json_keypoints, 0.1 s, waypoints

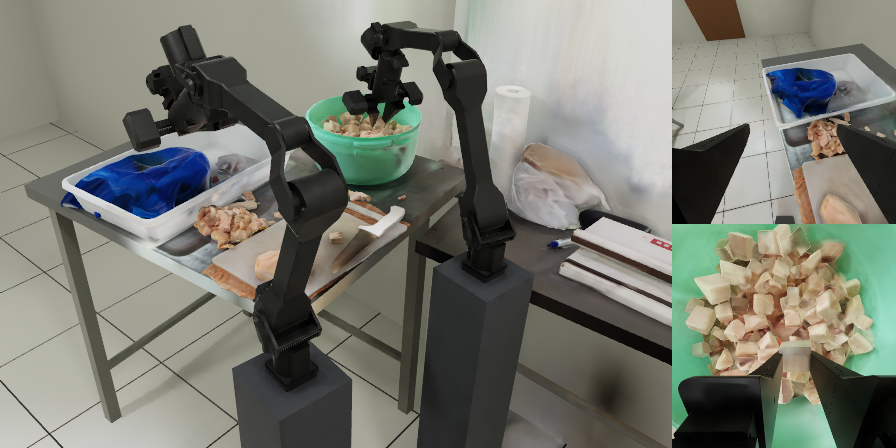R 452 -339 140, 32 -9 -94, -27 -96 0, 23. L 351 228 300, 79 0 -61, 0 -100 0, 86. Camera -660 646 768, 67 -52 -53, -61 -79 0
{"right": {"points": [414.2, -327.7, 253.4, 457.8, -318.0, 139.9, 446.2, -359.6, 140.2]}, "left": {"points": [256.0, 227.7, 373.7, 350.9, 175.1, 300.0, 350.6, 281.1, 300.2]}}

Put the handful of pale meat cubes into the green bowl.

{"right": {"points": [422.3, -342.3, 242.9, 464.5, -333.4, 129.3, 454.4, -371.5, 129.3]}, "left": {"points": [256.0, 227.7, 373.8, 350.9, 175.1, 300.1, 350.6, 281.1, 300.3]}}
